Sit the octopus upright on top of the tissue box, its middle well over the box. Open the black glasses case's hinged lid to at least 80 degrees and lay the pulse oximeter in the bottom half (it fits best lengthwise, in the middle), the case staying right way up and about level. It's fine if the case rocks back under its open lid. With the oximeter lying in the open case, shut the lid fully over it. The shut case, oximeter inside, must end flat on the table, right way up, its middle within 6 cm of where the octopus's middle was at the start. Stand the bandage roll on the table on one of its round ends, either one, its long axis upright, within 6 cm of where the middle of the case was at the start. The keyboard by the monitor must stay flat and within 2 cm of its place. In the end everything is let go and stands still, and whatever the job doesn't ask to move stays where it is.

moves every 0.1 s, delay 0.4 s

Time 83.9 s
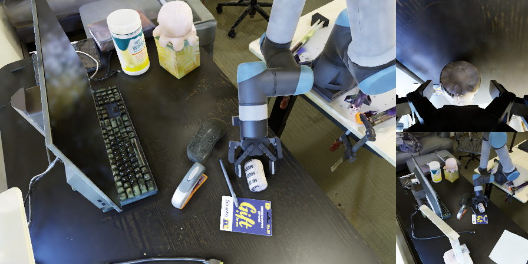C555 R540673332506571430600500508085

R500500500500500500460
R501500500500500500460
R501500500500500500460
R501500500500500500461
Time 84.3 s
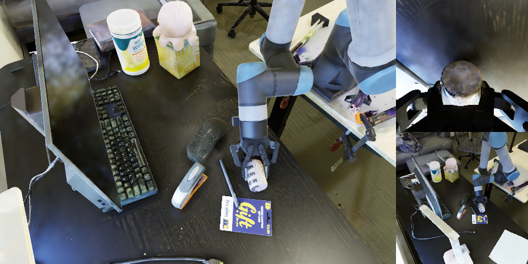C555 R540673331506571430600500508045

R501500500500500500461
hold
hold
hold
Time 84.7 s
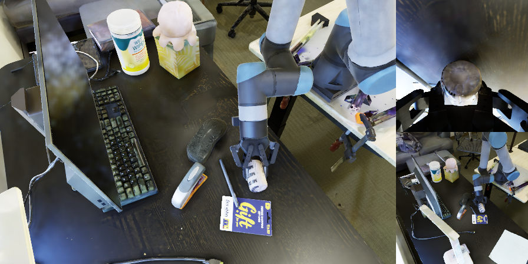C555 R540672331506571430600500508039

hold
R500494500
R500488500
R500482500
R499478500
R499476500
R499477500
R499482500
R499488500
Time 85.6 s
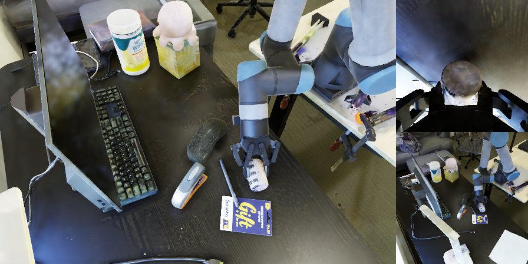C555 R540671331506571430600500508039

R499492500
R499495500
R499497500
R499498500
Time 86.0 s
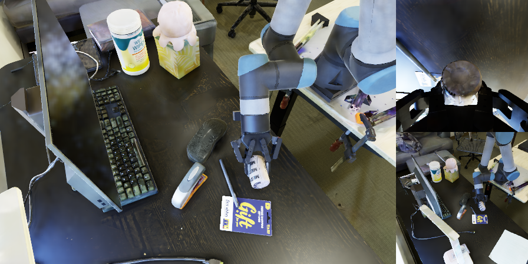C555 R540666331506571430600499508039

hold
hold
hold
hold
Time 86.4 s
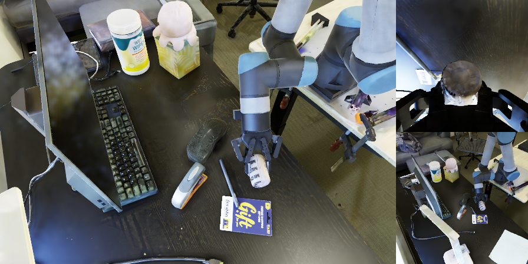C555 R540664331506571430600499508039

hold
R496498503501498503490
R485493511506495510490
R469484523512490520490
R452470537520484531490
R439454552527479540490
R432438564533476545490
R433424572537474545490
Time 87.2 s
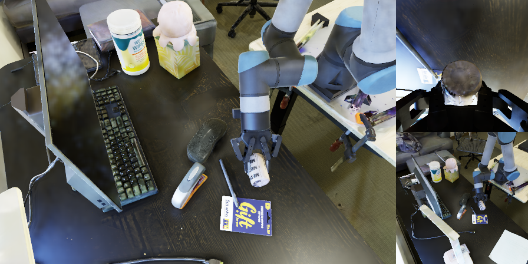C555 R539664332505572431599502510039

R440416573539476542490
R452418568536479536490
R466432554529484527490
R479453537519490517490
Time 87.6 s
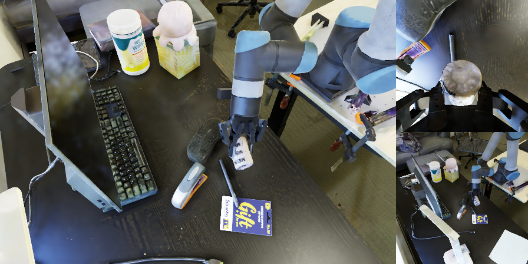C555 R526654343491584446592528529039

R488471523511494510490
R494485512506497505490
R496493506503499502490
R498496503
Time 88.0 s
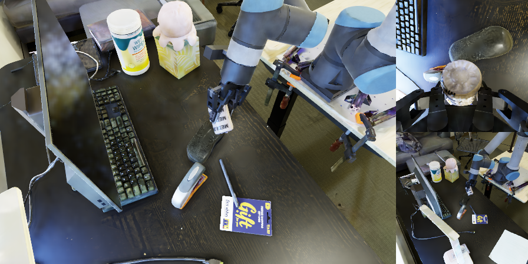C555 R514636359471591469573541554039

R498498502
R499499501
hold
hold
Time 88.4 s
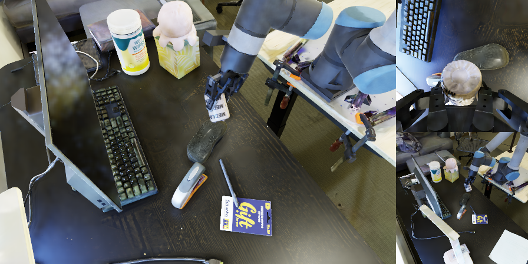C555 R512631363467591475568542560039

hold
R498502501500500501490
R493506505502499502490
R486513510506497505490
R479521517510495507490
R472529524514494510490
R467536531518493512490
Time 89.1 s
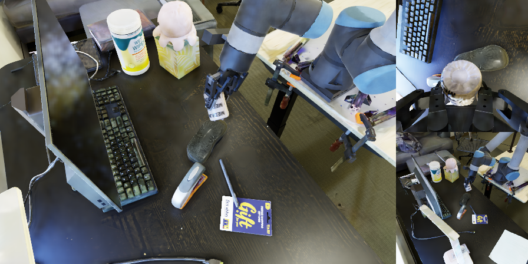C555 R511630363466591475568542560039

R464542538522492514490
R464545543525491514490
R466547548527491515490
R470547550529491514490
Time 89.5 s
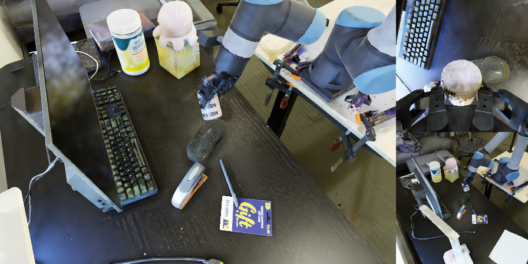C555 R506634367462590480564541565039

R476545552530492514490
R482542552530493512490
R489538551529494511490
R496533548528495509490
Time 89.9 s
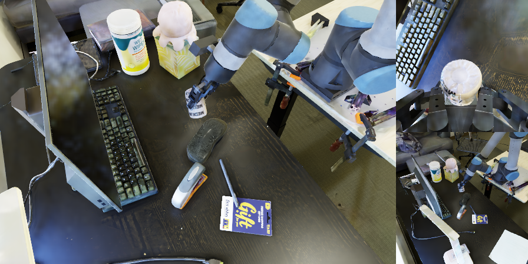C555 R497644376452587495554534577039

R501528544525496508490
R505523538522497506490
R507518531518498505490
R507513522513499503490
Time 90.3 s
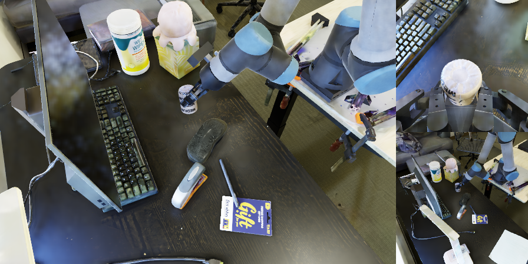C555 R491654389442580513545519587039

R506509514509500502490
R505506508505500501490
R504505504
R503504502
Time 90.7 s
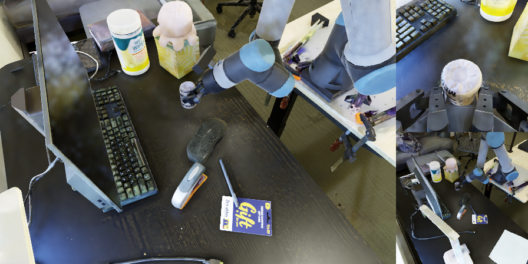C555 R491659398437573526542505591039

R503503501
R502502500
R502502500
hold
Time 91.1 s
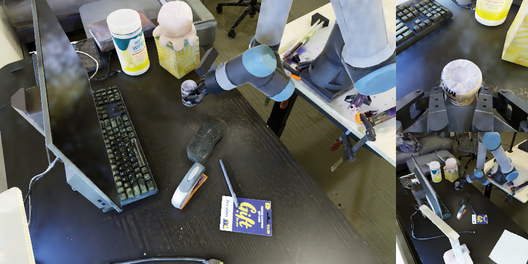C555 R492660401435570530542501591039

hold
hold
hold
hold
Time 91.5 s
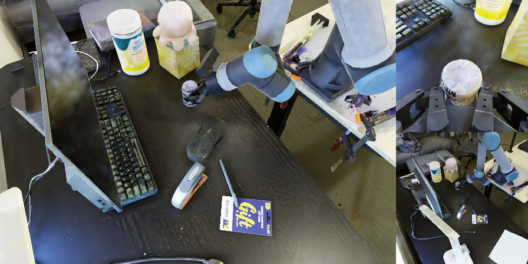C555 R492661401436570530542500591039

R499505500
R499511500
R499517500
R499516500
R499515500
R499513500
R499511500
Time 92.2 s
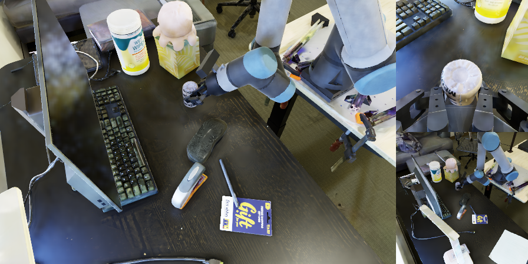C555 R493662401436571530542500591039

R499509500
R499506500
R499503500
R499502500500500500536
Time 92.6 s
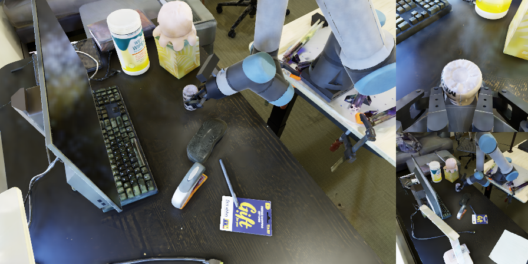C555 R493666401436571530542500591039

R499501500500500500536
R499500500500500500536
R499500500500500500536
R499500500500500500534
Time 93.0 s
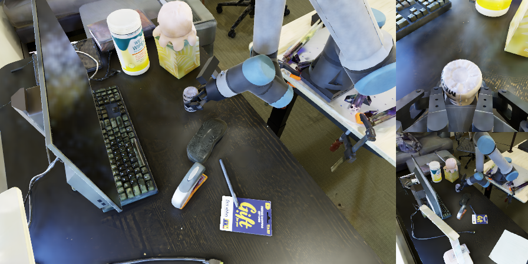C555 R493668401436571530542500591039

R500500500500500500519
hold
hold
hold
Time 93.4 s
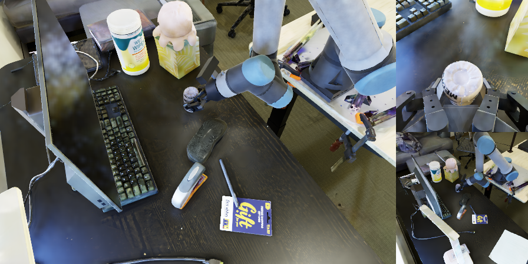C555 R493668401436571530542500591064

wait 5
R504496498
R508492496
R511487495
R513483493
R514482493
R514481493
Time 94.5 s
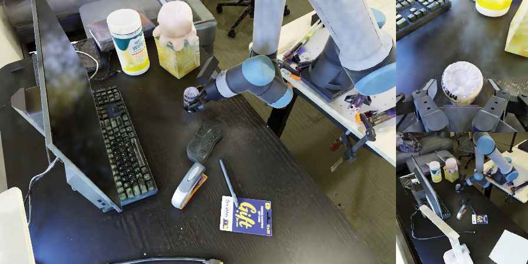C555 R493668401436571530542500591075

R515481492
R515480492
R515480492
R514481492
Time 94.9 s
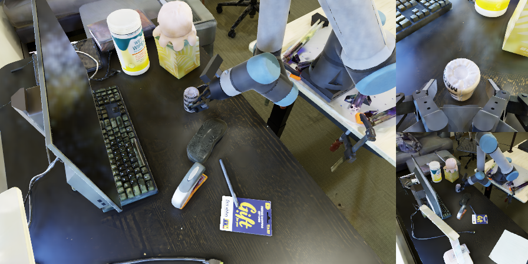C555 R495666400436571530542500591075

R513479493
R511478494
R510476495
R509475495
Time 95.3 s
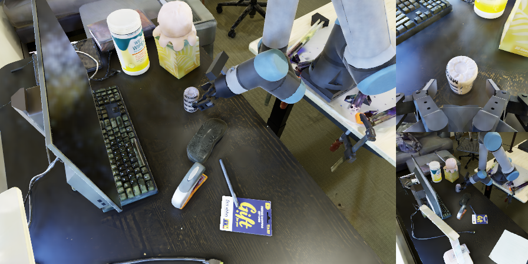C555 R500661398436571530542500591075

R507479496
R505484497
R503489498
R501493499
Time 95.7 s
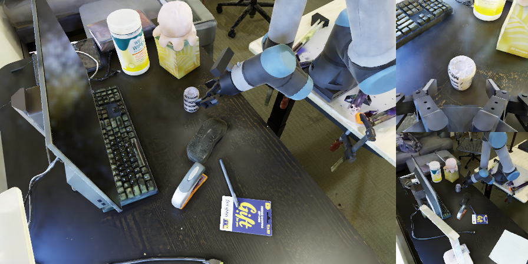C555 R502657397436571530542500591075

R500496499
R500497499
R500497499
R500498499
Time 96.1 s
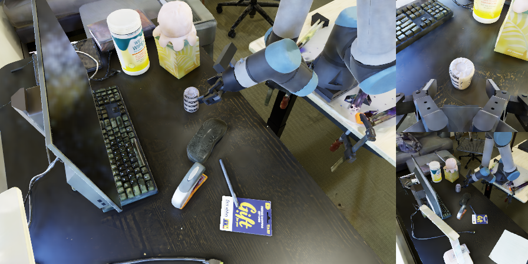C555 R504653396436571530542500591075

R500498499
hold
hold
hold
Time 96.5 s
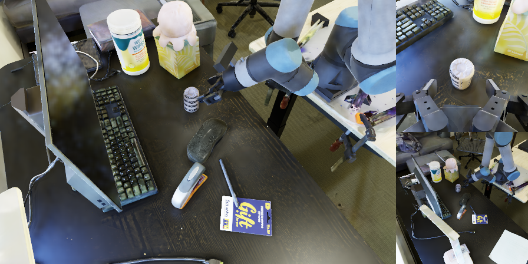C555 R504652396436571530542500591075

hold
hold
hold
hold
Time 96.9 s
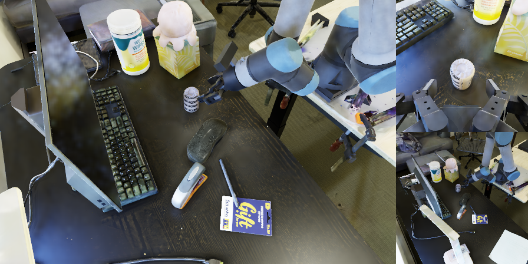C555 R504652396436571530542500591075

hold
hold
hold
hold
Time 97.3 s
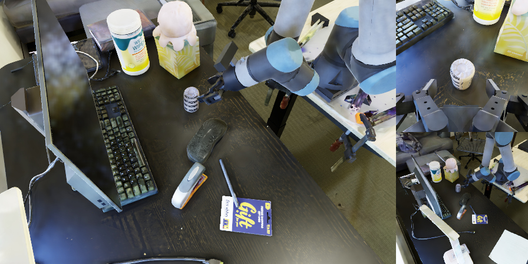C555 R504652396436571530542500591075

hold
hold
hold
hold
